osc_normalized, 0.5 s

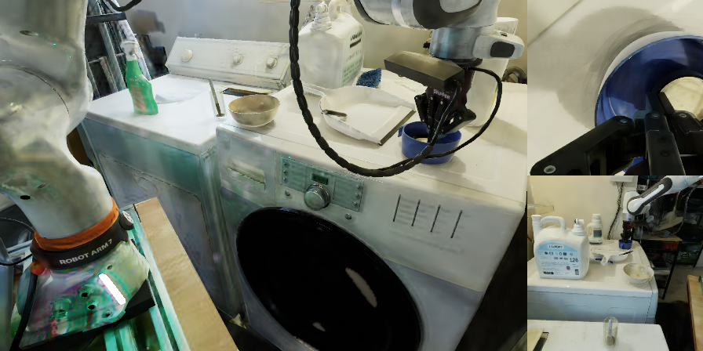R 646 -170 32, 1 0 -100, 24 97 0, 3. Camera 87 -485 347, 38 74 -56, 86 -50 -7

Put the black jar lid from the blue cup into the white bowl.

[-0.002, -0.003, 0.139, -0.002, -0.005, 0.002, 1.00]
